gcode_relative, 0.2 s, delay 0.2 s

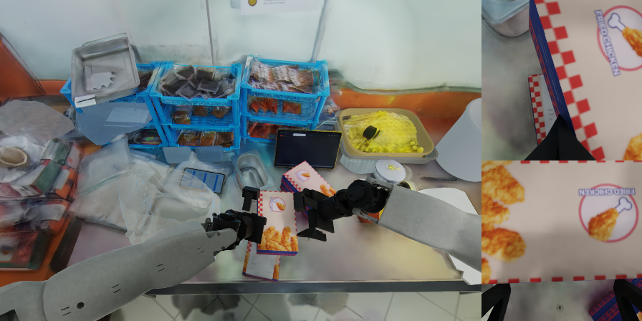R 425 -111 180, 7 56 -82, 100 -7 4, 90. L 417 17 163, 40 -38 -83, -34 -91 25, 0. Base. Head 0 55. Camera 161 60 849, 58 0 -82, 0 -100 0

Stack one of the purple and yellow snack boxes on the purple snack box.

T1 G91 G1 X-18.4 Y7.1 Z-28.4 A-0.4 B0.6 C-2.1 S90.0
T2 G91 G1 X-13.0 Y6.9 Z-24.2 A0.1 B0.7 C-0.6 S0.0
